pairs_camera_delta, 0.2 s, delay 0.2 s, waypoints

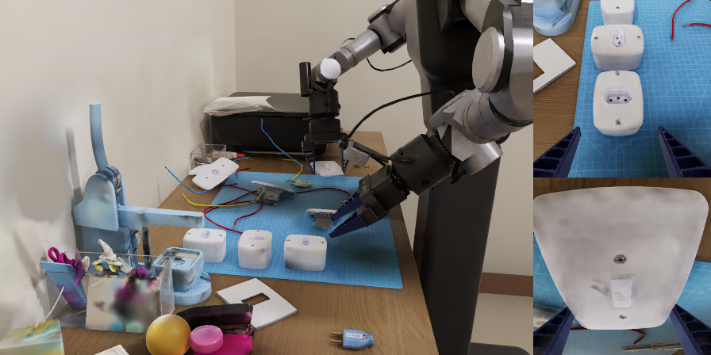R 178 -18 1430, 4 100 -2, 100 -4 7, 82. L 128 89 941, -77 54 33, 16 -33 93, 72. Camera 481, 0 -94 -33

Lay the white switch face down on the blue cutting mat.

R: position x=-13 y=-25 z=-22 rotation rx=+0.0 ry=-0.6 rz=+0.4 grip=-40 | L: position x=-5 y=-14 z=+9 rotation rx=+3.0 ry=+1.9 rz=+0.3 grip=-28
